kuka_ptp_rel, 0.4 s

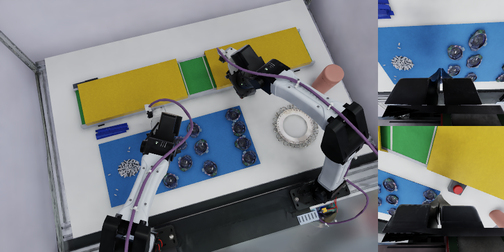R joints 24 112 92 -45 0 1, 404 -130 93, 39 16 -91, 38 -93 0, 0. L joints -31 88 59 -40 -10 -30, 272 163 73, 38 -2 -92, 2 -100 3, 2. Camera 44 151 1052, 28 -8 -96, -27 -96 0

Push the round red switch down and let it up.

R: PTP_REL {A1 -5.23, A2 2.85, A3 1.18, A4 3.76, A5 -0.72, A6 -4.13}
L: PTP_REL {A1 -7.34, A2 4.83, A3 0.43, A4 10.36, A5 -3.52, A6 5.57}
L: GRIP(0.0)
